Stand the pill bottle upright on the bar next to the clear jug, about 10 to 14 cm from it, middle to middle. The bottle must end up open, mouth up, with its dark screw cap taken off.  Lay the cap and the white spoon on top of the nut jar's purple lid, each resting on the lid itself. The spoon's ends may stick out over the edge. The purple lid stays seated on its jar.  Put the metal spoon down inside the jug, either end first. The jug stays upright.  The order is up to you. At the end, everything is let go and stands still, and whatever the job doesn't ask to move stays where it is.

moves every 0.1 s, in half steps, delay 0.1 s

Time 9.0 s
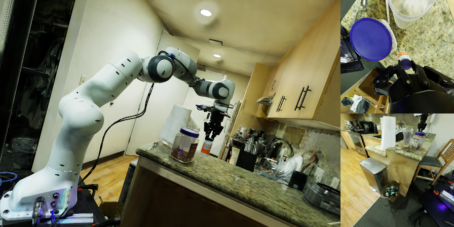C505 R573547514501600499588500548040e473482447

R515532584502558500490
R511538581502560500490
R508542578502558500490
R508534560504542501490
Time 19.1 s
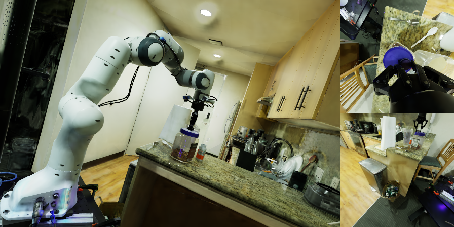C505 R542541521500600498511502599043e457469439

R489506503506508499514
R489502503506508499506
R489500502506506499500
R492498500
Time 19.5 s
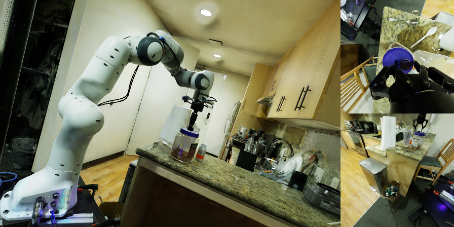C505 R541542521500600499513501599062e456468438

R494498499
hold
hold
hold
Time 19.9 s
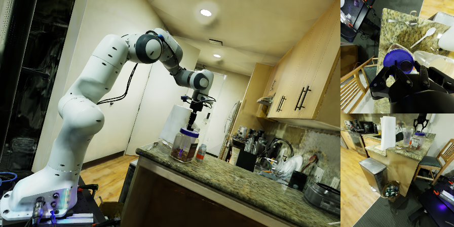C505 R540542521500600501515499599062e455467437

R503500503
R503500503
R503500503
R503500503
R503500503
R503500503
R503486503
R503472503
R491456512498506500500
R478444521498512500500
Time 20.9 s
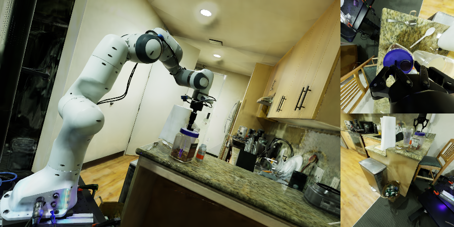C505 R540541521500600501515499599062e455467437

R455452534498520501500
R440466545498524501500
R430490549496526501492
R430508551496528501492
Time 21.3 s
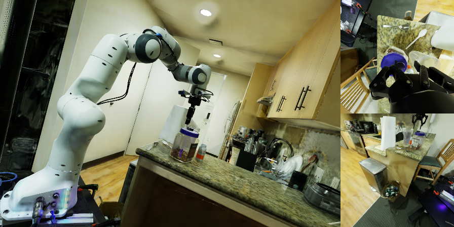C505 R535535528502600503524497597061e453467438

R437528548496528499489
R445544546496530499494
R460560546497530497490
R470570546497530495494
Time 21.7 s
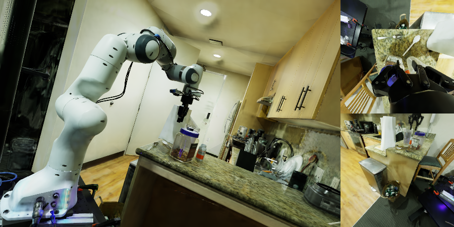C505 R526537536501600502536497593048e451467440

R481576545498530493490
R485580544498528493494
R492580541498528493492
R498580543498528493500
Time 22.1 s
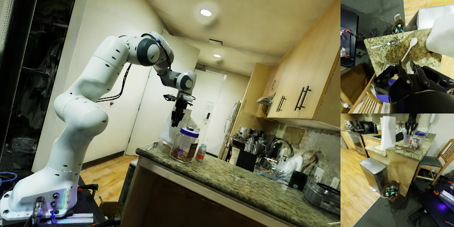C505 R520548544502600503551497586035e452469444

R504580542498528493500
R510580544499528494500
R511558530499520494500
R517552525497518495500
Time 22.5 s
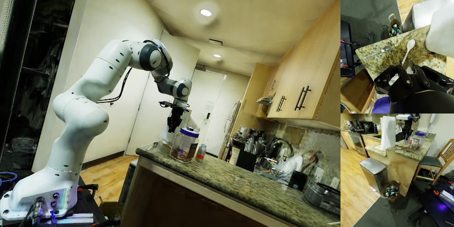C505 R519560551504600503562496578032e454472449

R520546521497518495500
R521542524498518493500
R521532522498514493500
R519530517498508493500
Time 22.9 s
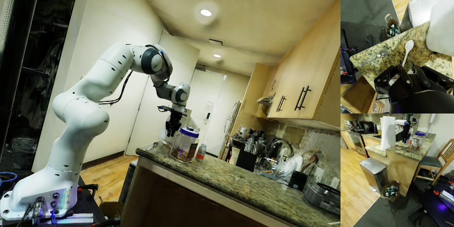C505 R520567554504600503569495572032e455475452

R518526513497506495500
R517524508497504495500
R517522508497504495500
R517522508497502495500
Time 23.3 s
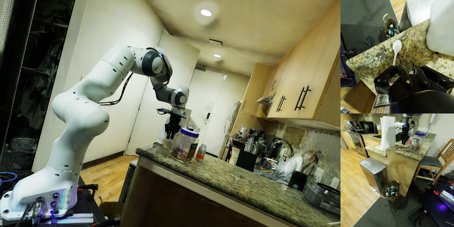C505 R521571555505600503572495569032e456476454

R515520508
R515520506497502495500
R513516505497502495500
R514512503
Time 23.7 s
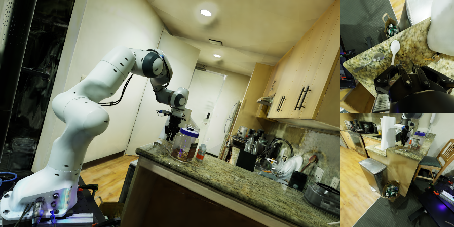C505 R521574556505600503572495569032e457477455

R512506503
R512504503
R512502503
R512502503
